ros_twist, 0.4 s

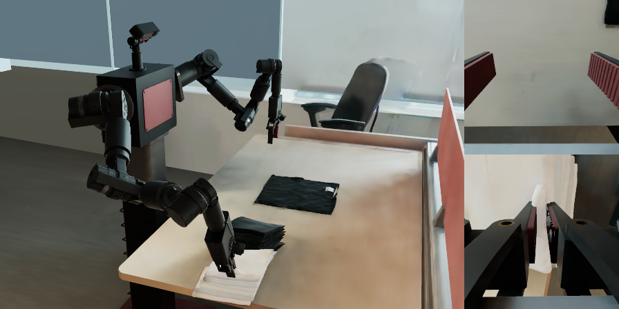R 541 -591 100, 1 46 -89, 11 -88 -46, 9. L 365 463 131, -3 -2 -100, 2 -100 2, 86. Camera 936 -1677 868, -32 88 -34, 94 34 0

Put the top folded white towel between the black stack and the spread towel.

right_twist: {linear: {x: -0.003, y: -0.003, z: 0.053}, angular: {x: 0.00, y: 0.00, z: 0.00}}
right_gripper: {position: 0.000}
left_twist: {linear: {x: 0.000, y: 0.000, z: 0.000}, angular: {x: 0.00, y: 0.00, z: 0.00}}
left_gripper: {position: 0.086}
